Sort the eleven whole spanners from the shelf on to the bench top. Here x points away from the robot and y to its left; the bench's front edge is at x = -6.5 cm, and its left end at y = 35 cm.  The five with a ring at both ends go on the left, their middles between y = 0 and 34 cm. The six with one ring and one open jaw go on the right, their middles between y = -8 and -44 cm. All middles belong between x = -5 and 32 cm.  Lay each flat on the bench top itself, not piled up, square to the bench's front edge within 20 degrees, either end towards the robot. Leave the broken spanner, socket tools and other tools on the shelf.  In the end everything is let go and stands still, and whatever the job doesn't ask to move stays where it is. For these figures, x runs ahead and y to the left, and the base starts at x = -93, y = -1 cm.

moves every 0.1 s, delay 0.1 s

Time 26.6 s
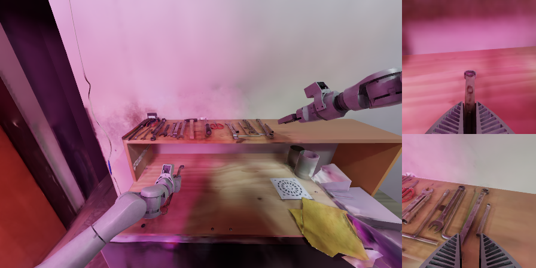C524 R592558417480555581597501524027e616554289 L463636416509547588599503488015e399588277 E500524

L498507496
L498500500
hold
hold
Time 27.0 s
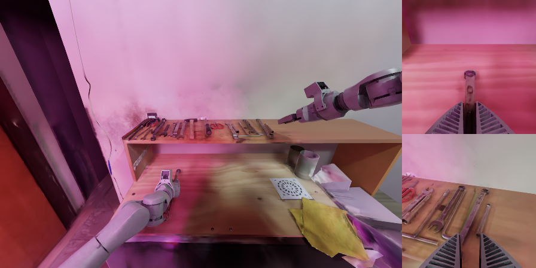C524 R592558417480555581597501524027e616554289 L459642414503548588600500497015e403592273 E500524

L499501500
hold
L499501501501500500514
L499501501501500500512
L500501500500500500510
L500503499
L500503499
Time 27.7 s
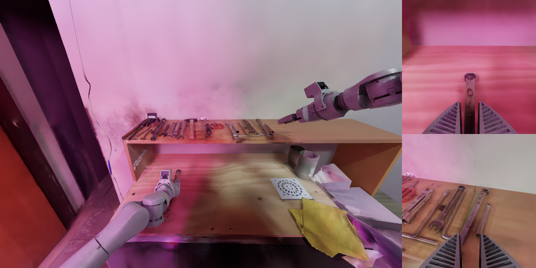C524 R592558417480555581597501524027e616554289 L459641414503547588600500497024e403592273 E500524

L500502499
L500496498
L500490497
L501485497
L501485497
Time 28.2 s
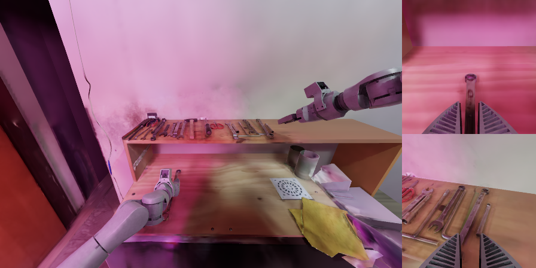C524 R592558417480555581597501524027e616554289 L459639414502547588600500497024e402592273 E500524

L501485497
L500485497
L500485497
L501490498
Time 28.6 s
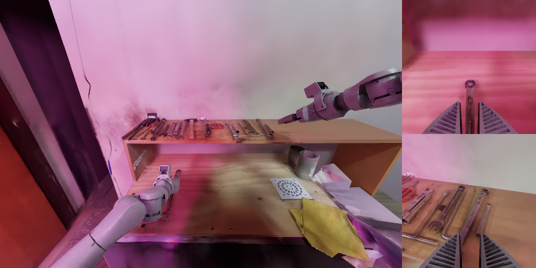C524 R592558417480555581597501524027e616554289 L459634412502547588600500497024e401591273 E500524

L501495499
L501498500e503503498
Le503503498
L502499499
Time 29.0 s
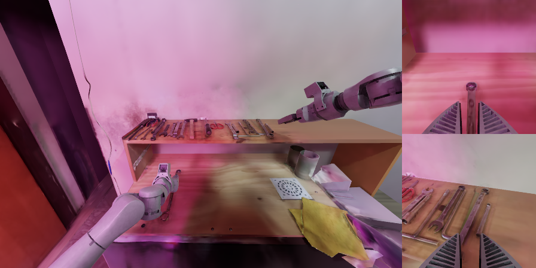C524 R592558417480555581597501524027e616554289 L458632412502548588600500497024e401591272 E500524

hold
hold
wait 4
L503498502e500499502
L511493505500503499500e499496508
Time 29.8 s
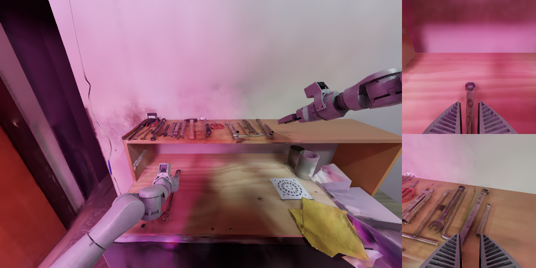C524 R592558417480555581597501524027e616554289 L459632412502547588600500497024e401591273 E500524

L522486508500506498500e497491516
L530479511500508499500e494484525
L535472513500509499500e493478532
L535465514500510500500e492472535
